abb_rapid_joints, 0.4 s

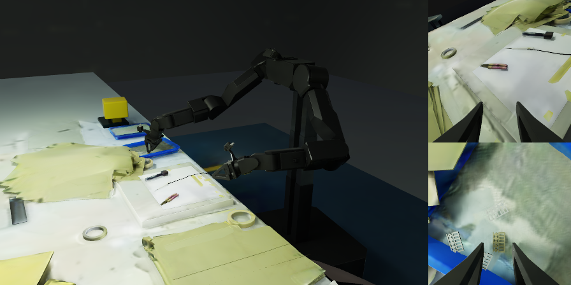R joints -52 11 25 -32 -35 -43 57, 616 -337 39, 25 -23 -94, -66 -75 1, 34. L joints 11 -46 -12 87 33 -30 -18, 485 314 149, 77 -48 -42, -60 -78 -20, 40. Camera 1006 1677 819, -33 -88 -34, -94 35 0
T_ROB_R: MoveAbsJ [-51.5,11.3,25.0,-32.1,-35.0,-43.5,57.4], vmax, fine, tool0;
T_ROB_R: g_MoveTo 34.0;
T_ROB_L: MoveAbsJ [10.5,-45.9,-12.1,87.0,33.3,-30.2,-18.3], vmax, fine, tool0;
T_ROB_L: g_MoveTo 40.0;

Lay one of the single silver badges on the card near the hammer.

T_ROB_R: MoveAbsJ [-52.2,10.6,24.1,-28.4,-36.0,-41.7,54.4], vmax, fine, tool0;
T_ROB_R: g_MoveTo 34.8;
T_ROB_L: g_MoveTo 41.1;
